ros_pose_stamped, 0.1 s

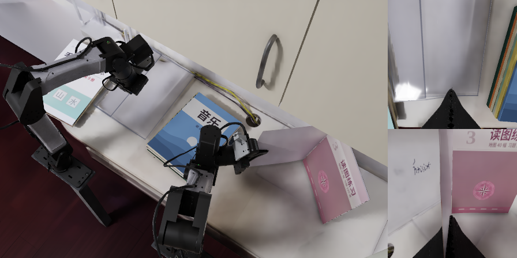R 342 -279 163, 70 -70 -15, -71 -70 -6, 1. L 304 170 137, 21 -1 -98, 5 -100 2, 0. Camera -168 -391 1266, 37 26 -89, 58 -82 0
right_pose: {position: {x: 0.3419, y: -0.2786, z: 0.1632}, orientation: {x: 0.693, y: -0.310, z: 0.609, w: 0.230}}
right_gripper: {position: 0.0012}
left_pose: {position: {x: 0.3040, y: 0.1697, z: 0.1370}, orientation: {x: 0.994, y: 0.026, z: 0.106, w: 0.007}}
left_gripper: {position: 0.0000}

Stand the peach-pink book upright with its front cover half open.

right_pose: {position: {x: 0.3477, y: -0.2714, z: 0.1514}, orientation: {x: 0.688, y: -0.309, z: 0.609, w: 0.243}}
right_gripper: {position: 0.0000}
left_pose: {position: {x: 0.3040, y: 0.1698, z: 0.1369}, orientation: {x: 0.994, y: 0.026, z: 0.106, w: 0.007}}
